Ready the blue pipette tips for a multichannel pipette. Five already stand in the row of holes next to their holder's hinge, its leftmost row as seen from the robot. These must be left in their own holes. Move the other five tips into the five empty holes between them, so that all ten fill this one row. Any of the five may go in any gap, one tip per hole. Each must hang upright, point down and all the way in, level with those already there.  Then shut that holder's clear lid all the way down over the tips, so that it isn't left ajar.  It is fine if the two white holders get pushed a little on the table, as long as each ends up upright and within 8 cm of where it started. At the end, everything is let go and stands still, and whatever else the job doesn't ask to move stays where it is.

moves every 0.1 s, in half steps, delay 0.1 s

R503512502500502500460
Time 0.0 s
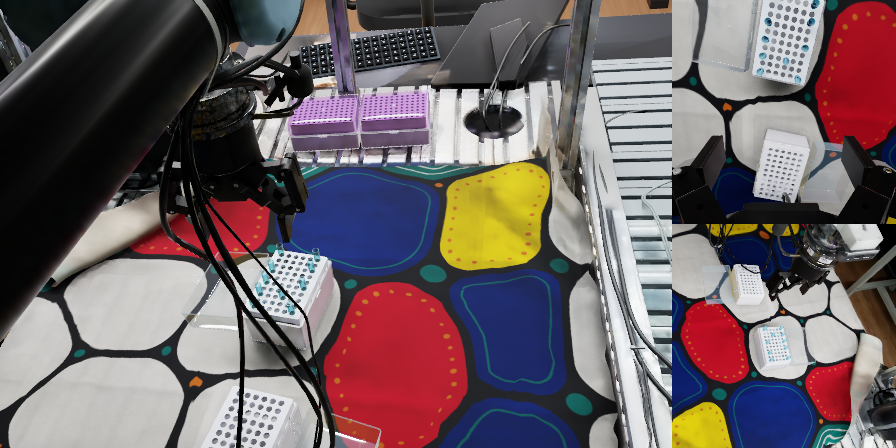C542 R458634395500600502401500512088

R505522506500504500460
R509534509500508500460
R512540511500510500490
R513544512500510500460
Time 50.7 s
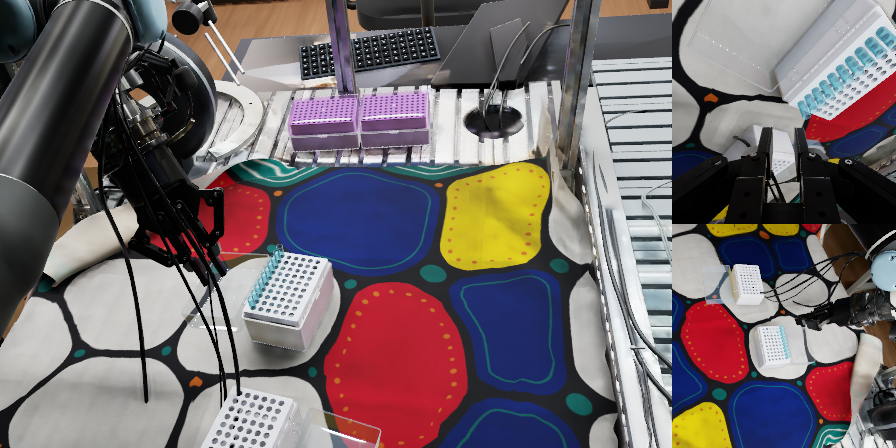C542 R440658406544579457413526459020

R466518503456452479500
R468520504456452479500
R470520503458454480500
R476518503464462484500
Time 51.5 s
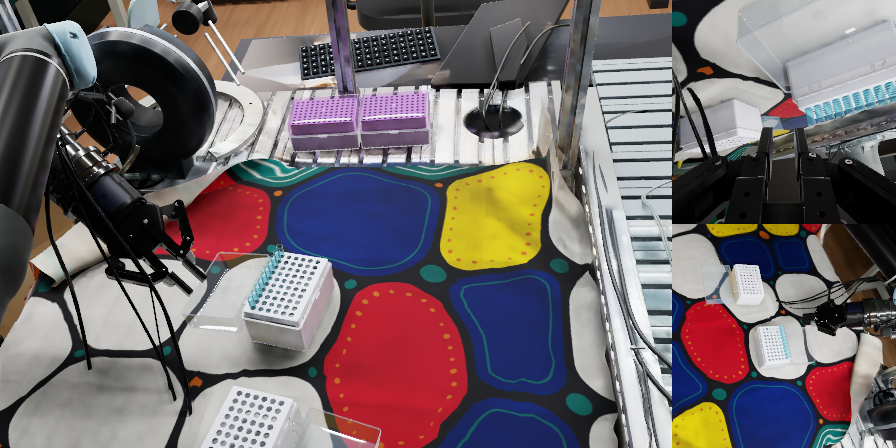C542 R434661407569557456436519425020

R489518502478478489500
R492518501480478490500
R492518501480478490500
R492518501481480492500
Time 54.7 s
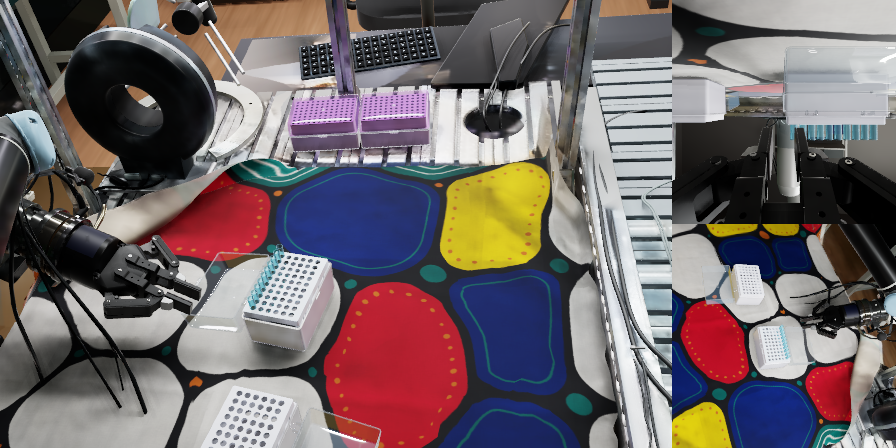C542 R431669407589534469467500406020

R506536499
R508540499
R506534499
R506528499
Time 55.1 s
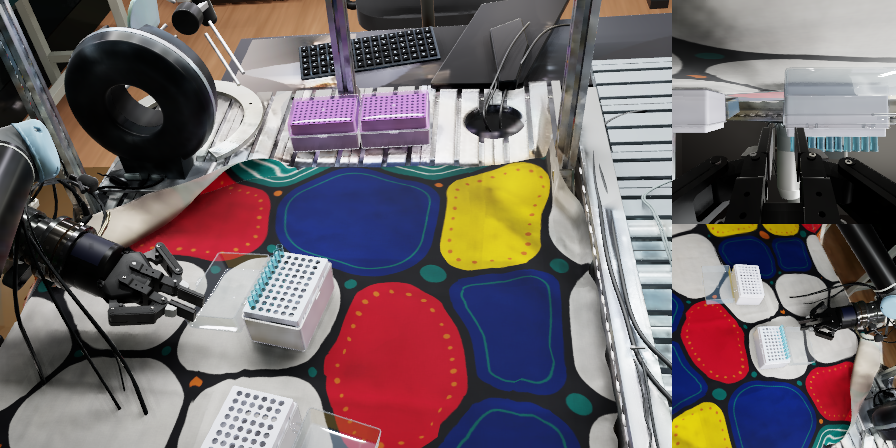C542 R432673407589534469467500406020

R506520499
R503512500
R503508500498500499480
R503504500498500499480
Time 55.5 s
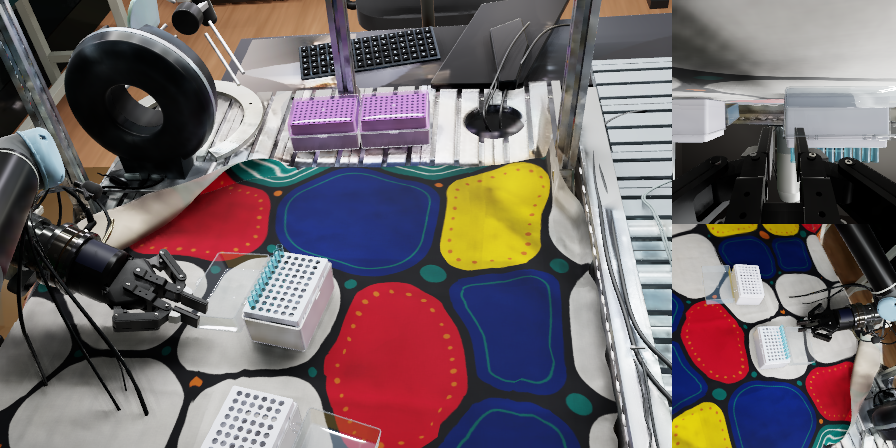C542 R432675407589534469467500406020

R503500500501500506480
R502494501505500513490
R502486501510500527491
R500476500515502538500
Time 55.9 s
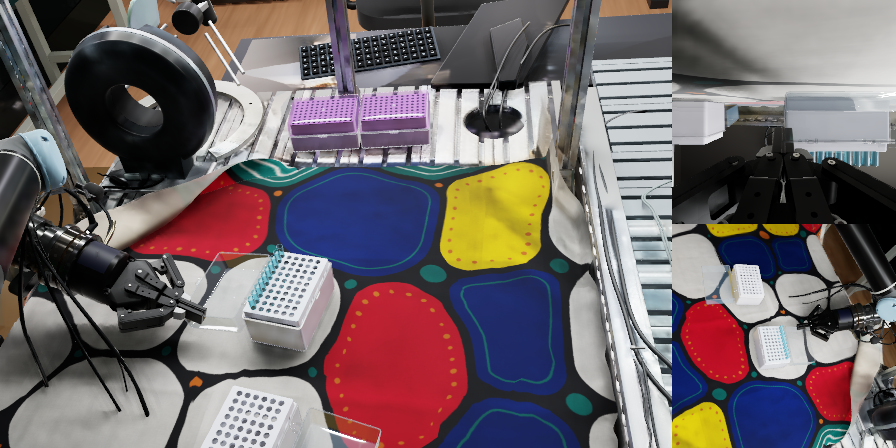C542 R432676407588537469467500406002

R500470500518502550500
R500464500521500557500
R502462501522500562498
R503462500525500565498
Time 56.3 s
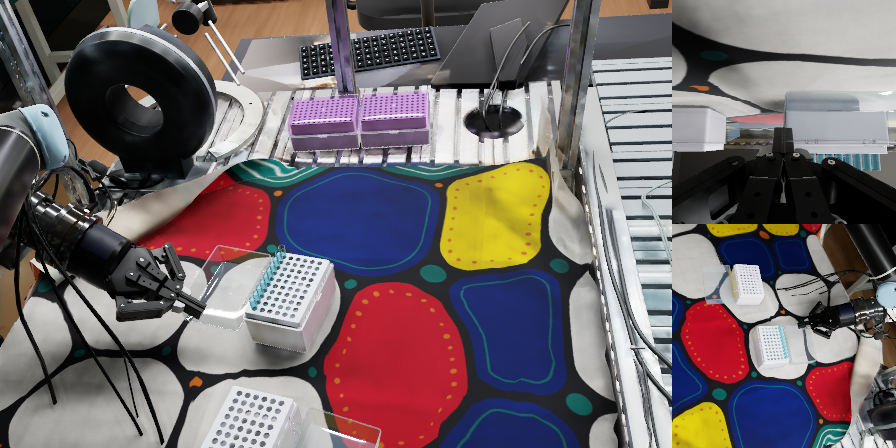C542 R433672407578556471466499406002

R504462501525500565498
R506464499527500566498
R508464499527498566498
R510466497525498567498
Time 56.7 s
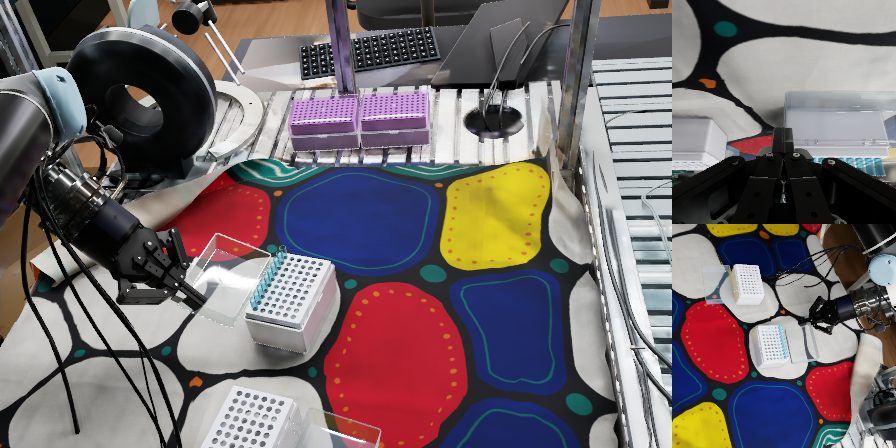C542 R433669406560577478466499406002

R511466498525498567498
R514466498525498567498
R515468496525498565498
R518470496525500565498
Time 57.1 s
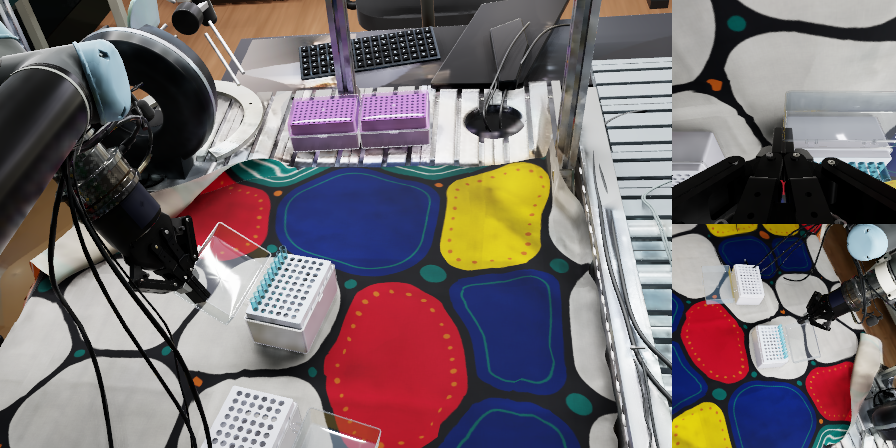C542 R435665406536592486466499406002

R518472496525500565498
R521474495527500566498
R522476494527500566498
R523476495527500566498
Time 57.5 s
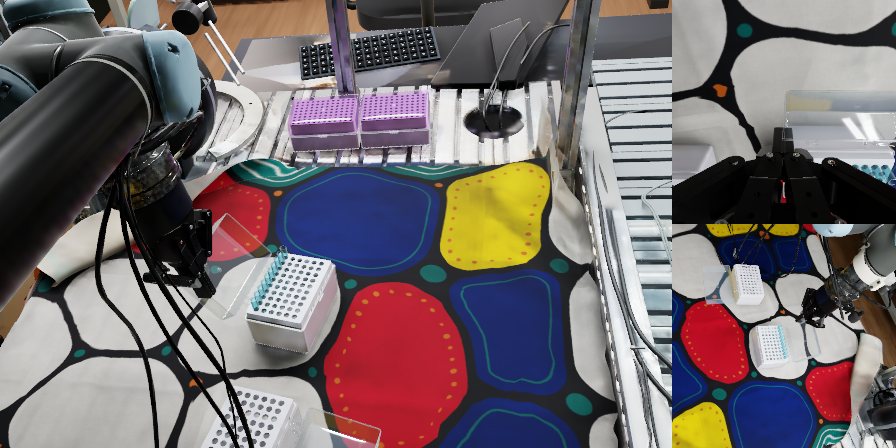C542 R438663405509599496466499406002

R525478493527500566498
R525480493527500566498
R527484493527500566498
R529486491525500565498
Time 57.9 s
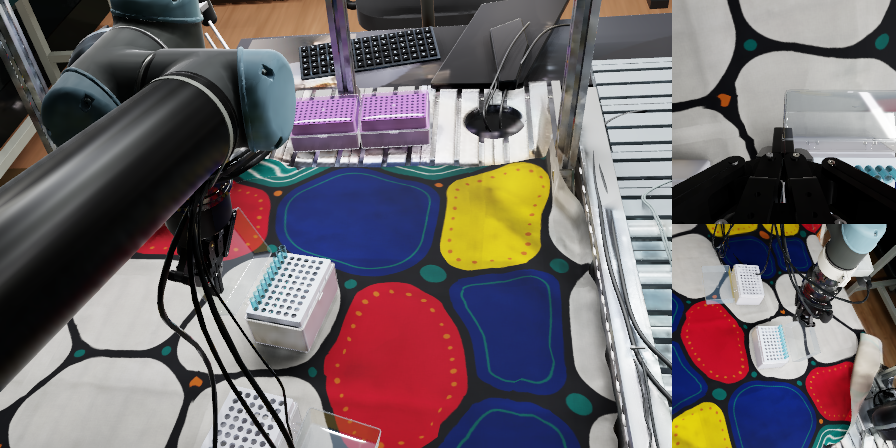C542 R440661404481598506466499406002

R529488491525500565498
R530490489525500565498
R531494491525500565498
R531496491525500565498
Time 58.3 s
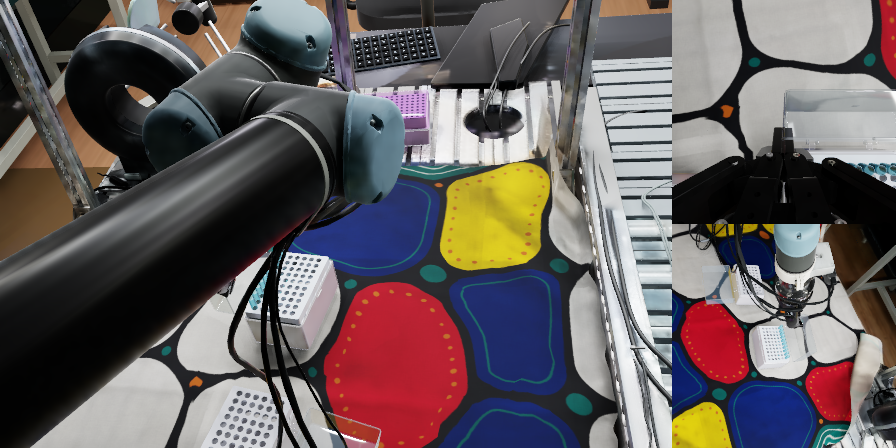C542 R444660403456589515467499406002

R523496495520500551498
R523498495518502547498
R521500495517502544498
R518500496515502540498
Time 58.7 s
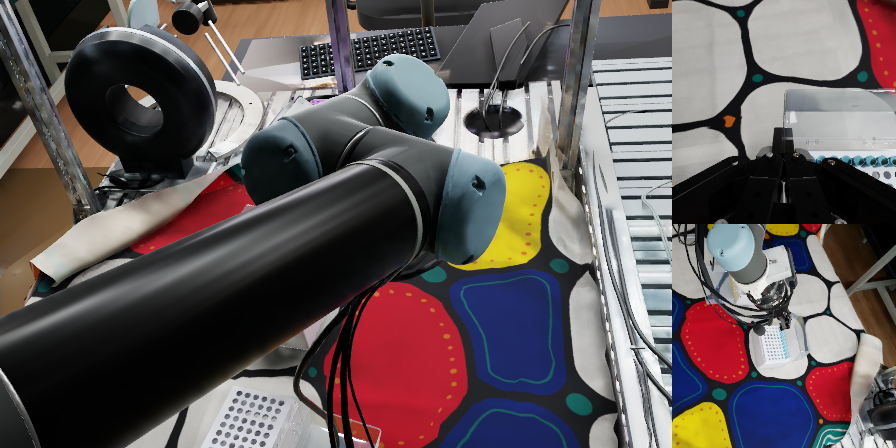C542 R447660402438575522467500406002

R518502496515502540498
R518502496515500538498
R517504497513500537498
R515504496513500534498
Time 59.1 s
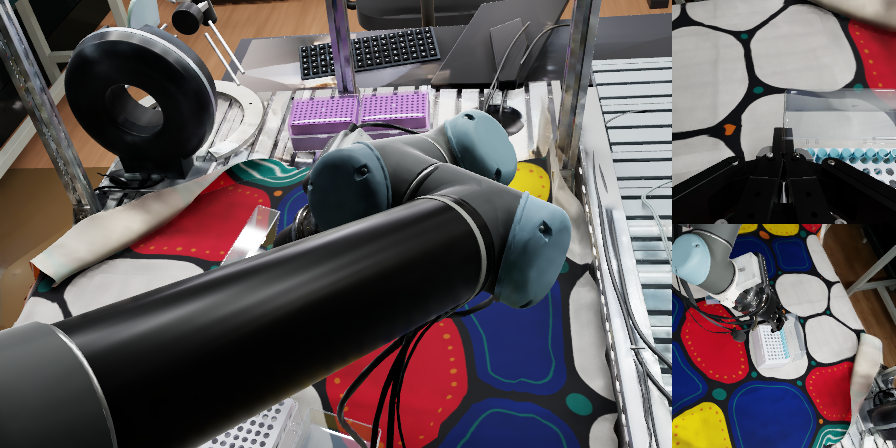C542 R448661401426562526467500406002

R514504498512500531498
R514502498510500527498
R513502499510502524498
R511502498509502521498
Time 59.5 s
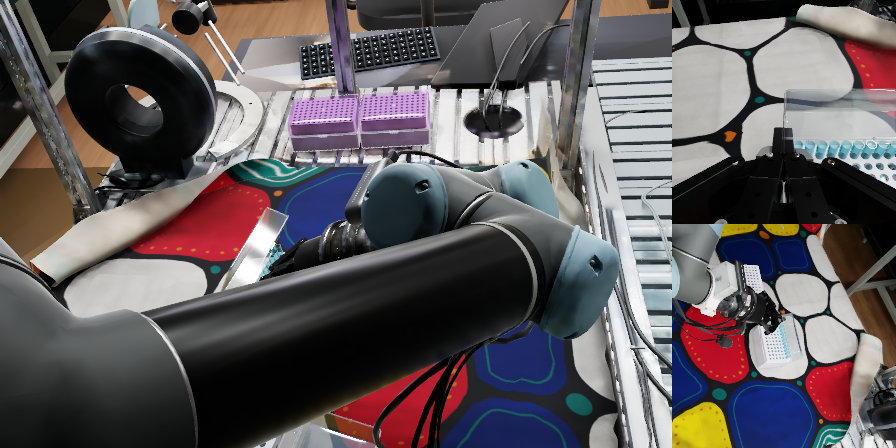C542 R450661400419551528467499406002

R510502500508502520498
R510502500507500517498
R507502500507500517498
R507502500507500515498
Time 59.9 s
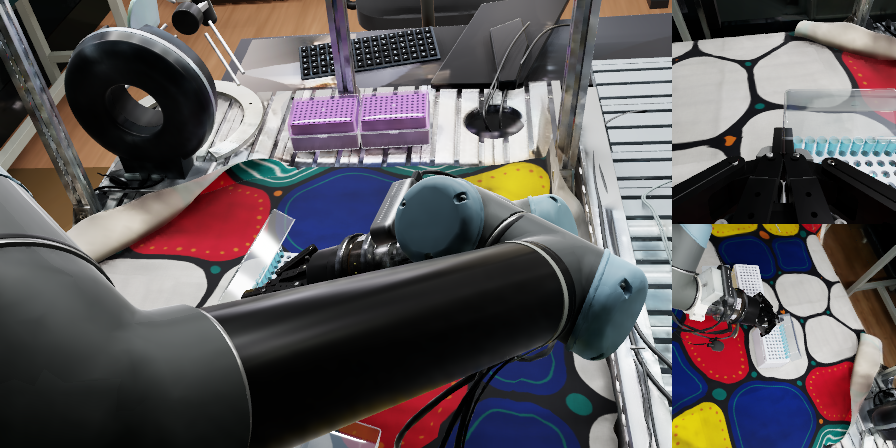C542 R451662400415543530466499406002

R507502500507500515498
R507502500507500515498
R507502500507500515498
R507502500507500515498
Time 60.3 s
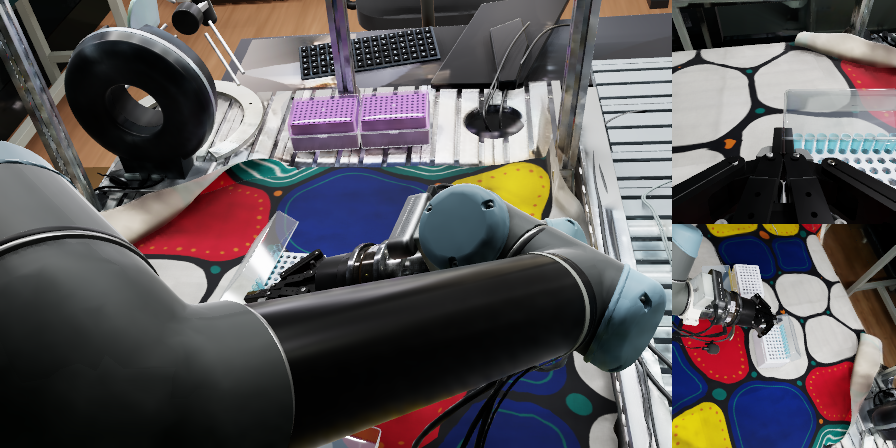C542 R452662400412537531467500406002

R507502500505500513498
R507502500505500513498
R507502500505502513498
R506502502505502511498
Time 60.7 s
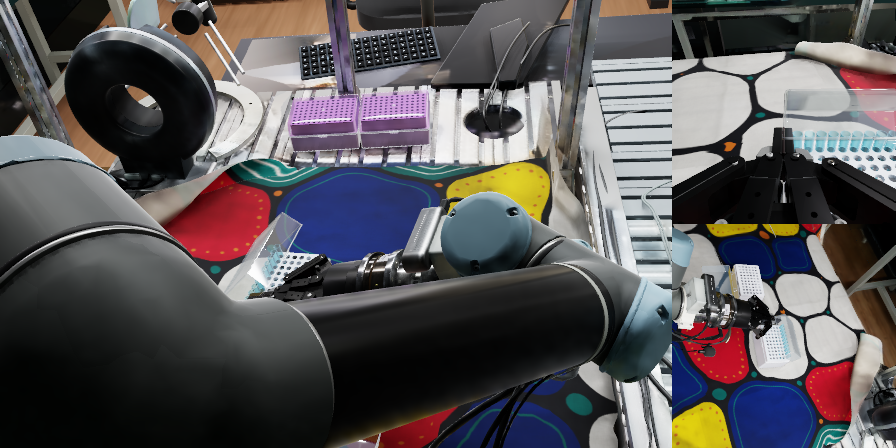C542 R452663399410531531467500406002

R506500502504502508498
R503500502
R503500502
hold
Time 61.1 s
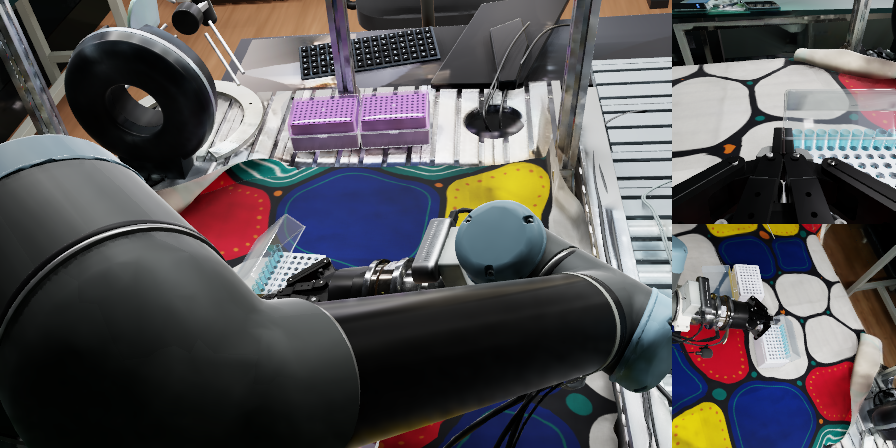C542 R453663399410528532466500406002

hold
hold
hold
hold
